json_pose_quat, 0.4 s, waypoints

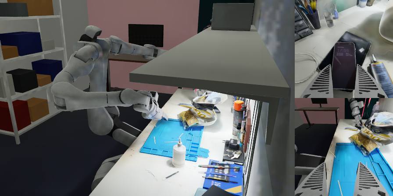R 122 -177 127, 13 79 -60, 99 -17 0, 95. L 427 375 39, 34 -40 -85, -75 -66 0, 73. Base. Camera 221 -1440 709, -12 93 -34, 99 12 0
{"right": {"position": [0.122, -0.177, 0.127], "rotation": [0.289, -0.683, -0.577, -0.342], "gripper": 0.095}, "left": {"position": [0.427, 0.375, 0.039], "rotation": [0.115, 0.876, -0.397, 0.249], "gripper": 0.073}, "base": [0.000, 0.000, 0.000]}

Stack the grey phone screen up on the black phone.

{"right": {"position": [0.121, -0.177, 0.127], "rotation": [0.289, -0.684, -0.576, -0.341], "gripper": 0.096}, "left": {"position": [0.431, 0.374, 0.039], "gripper": 0.094}}
